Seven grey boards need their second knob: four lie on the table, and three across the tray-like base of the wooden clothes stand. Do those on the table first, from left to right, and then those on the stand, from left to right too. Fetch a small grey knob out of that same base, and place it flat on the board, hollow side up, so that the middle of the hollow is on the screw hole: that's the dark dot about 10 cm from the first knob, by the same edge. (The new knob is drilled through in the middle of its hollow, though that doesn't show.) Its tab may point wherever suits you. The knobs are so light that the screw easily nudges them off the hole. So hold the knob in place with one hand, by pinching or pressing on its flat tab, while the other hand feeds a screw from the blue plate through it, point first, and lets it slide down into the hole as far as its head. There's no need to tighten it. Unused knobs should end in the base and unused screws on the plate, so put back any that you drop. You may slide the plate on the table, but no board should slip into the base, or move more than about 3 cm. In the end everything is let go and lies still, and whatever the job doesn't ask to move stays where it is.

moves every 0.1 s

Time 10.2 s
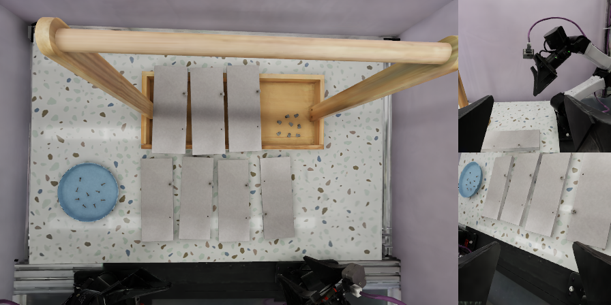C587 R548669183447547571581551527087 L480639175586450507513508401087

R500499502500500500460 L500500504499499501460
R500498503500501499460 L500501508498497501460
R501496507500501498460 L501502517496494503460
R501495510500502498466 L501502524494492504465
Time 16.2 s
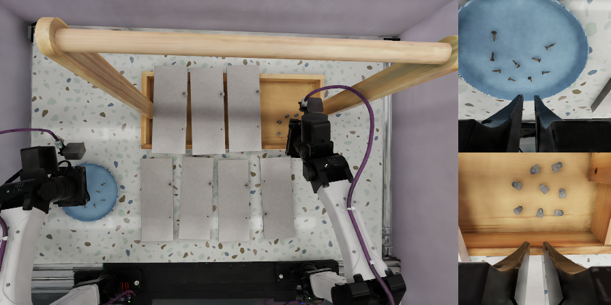C587 R560709260498590543600503498015 L409709219501600499600499503015

R506489512505501498500 L496497501
R506489512504501498500 L496497501
R506490510504501498500 L496497501
R505493507503500498500 L497497501
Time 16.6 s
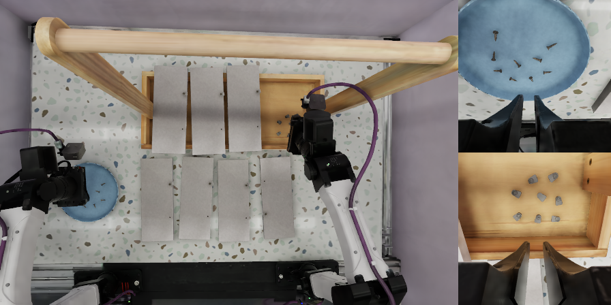C587 R561707263499589547600502498015 L408709219500600499600500503015

R503498502 L498497502
L499497502
L499497502
L500498500
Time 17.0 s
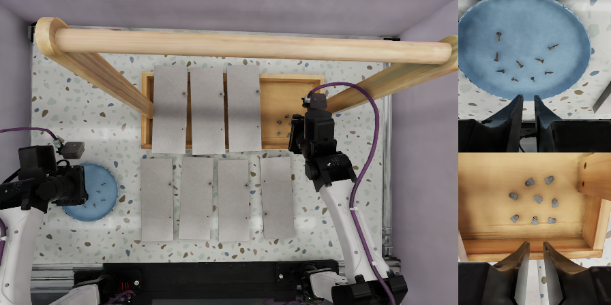C587 R561707263500588547600501498015 L408709220499600500600501503015

hold
hold
hold
hold
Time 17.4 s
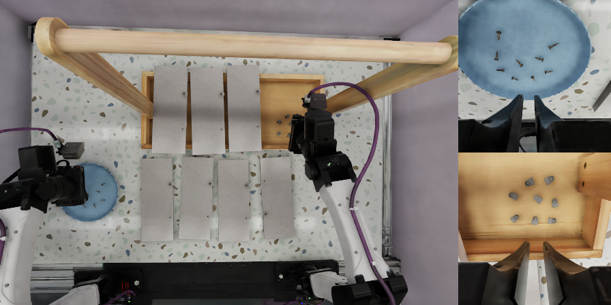C587 R561707263500588547600501498015 L408708219500600499600501503015

hold
R497500500499499500511 L500500501
R495500500498497500511 L499500502499501500500
R493500502496494499509 L497501504499502500500
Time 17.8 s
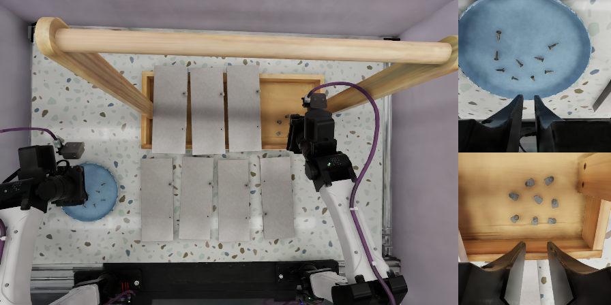C587 R561706263500588547600501499026 L408708220500600499600500503015

R491500503493491499500 L496501506499504500500
R488502503490486498500 L494502508500505500500
R486504500487483497500 L493502509500506500500
R483506496483479497500 L491502511500508500500
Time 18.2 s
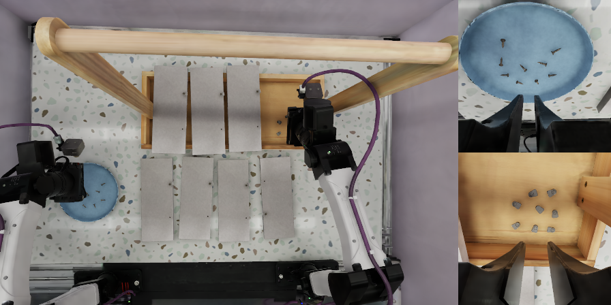C587 R560705268499590543600498508026 L406709222500600498600500499015

R480506494481476497500 L491503512500509500500
R480507490480475498500 L490505513500510500500
R482507486480475498500 L490506513500510500500
R484508482481478499500 L490508514500510500500
